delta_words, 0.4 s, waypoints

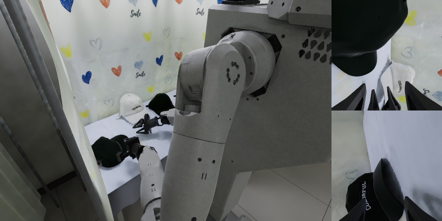R -199 767 895, -92 36 -13, 35 93 5, 49. L -217 709 709, -65 30 69, -20 -95 23, 48. Base. Camera 826, 0 56 83, 100 0 0

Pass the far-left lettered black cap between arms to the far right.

R left 29 down 13 near 16 tipaway 1 ccw 10 tipright 1 open 1 L right 0 tipaway 0 open 1 B500500500
